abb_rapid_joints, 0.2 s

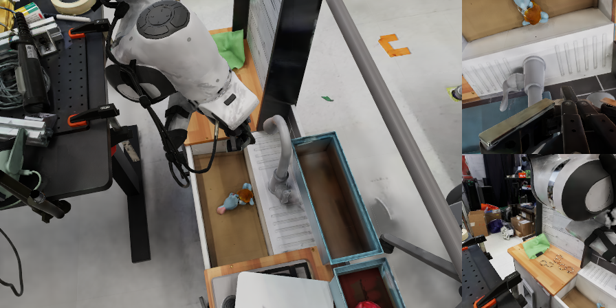R joints -28 46 7 -113 -6 180 -5, 643 -224 325, 37 -7 -93, 22 98 1, 0. Camera 549 -570 959, 7 45 -89, 99 -16 0
MoveAbsJ [-27.7,46.2,6.8,-112.6,-6.2,180.3,-5.3], vmax, fine, tool0;
g_MoveTo 0.2;

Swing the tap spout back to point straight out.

MoveAbsJ [-33.2,39.7,13.0,-119.4,-9.3,188.0,-9.5], vmax, fine, tool0;
g_MoveTo 0.5;
